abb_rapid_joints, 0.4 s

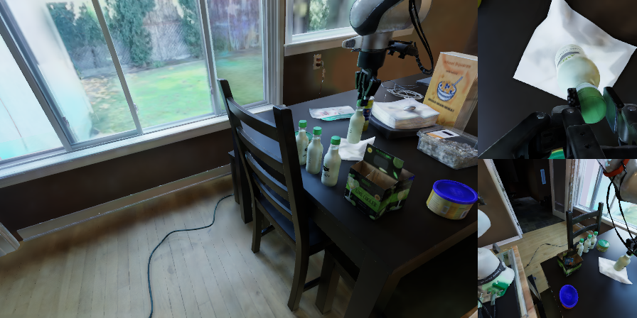R joints -43 35 21 -87 -15 120 -82, 628 -315 194, 0 -1 -100, -88 47 0, 26. Camera 105 394 494, 77 -33 -54, -44 -89 -8
MoveAbsJ [-43.1,35.1,21.0,-87.2,-14.5,119.8,-81.7], vmax, fine, tool0;
g_MoveTo 25.6;

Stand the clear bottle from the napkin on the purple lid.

MoveAbsJ [-43.3,35.1,21.1,-87.3,-13.9,119.5,-82.4], vmax, fine, tool0;
g_MoveTo 14.3;
